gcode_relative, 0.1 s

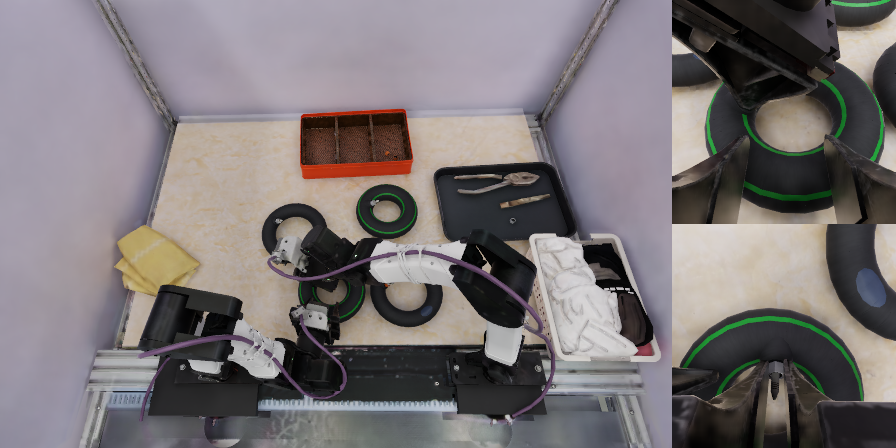R 194 99 62, 19 60 -78, 97 -24 5, 11. L 135 77 62, 97 -21 -10, -21 -98 0, 56. Camera -160 10 979, 48 4 -88, 1 -100 -4

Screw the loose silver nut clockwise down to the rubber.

T1 G91 G1 X1.0 Y-0.8 Z-0.2 A0.8 B3.3 C-4.1 S0.0
T2 G91 G1 X0.0 Y0.0 Z0.0 A0.0 B0.0 C0.0 S56.3
